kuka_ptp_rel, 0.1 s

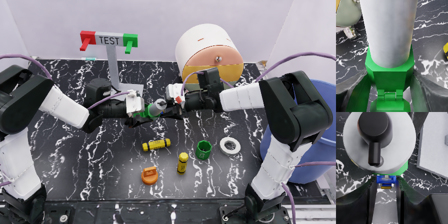R joints 22 96 49 7 -59 -65, 321 -40 107, 5 94 -34, 87 12 47, 21. L joints -29 102 39 45 48 42, 322 5 97, 20 -96 -19, -88 -9 -47, 46. Camera -254 -10 708, 69 -6 -72, -2 -100 6

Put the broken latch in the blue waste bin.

R: PTP_REL {A1 -0.19, A2 -1.48, A3 0.05, A4 -1.70, A5 -0.13, A6 -0.18}
R: GRIP(0.0)
L: PTP_REL {A1 0.05, A2 0.04, A3 0.22, A4 -0.35, A5 1.01, A6 0.22}
L: GRIP(35.3)
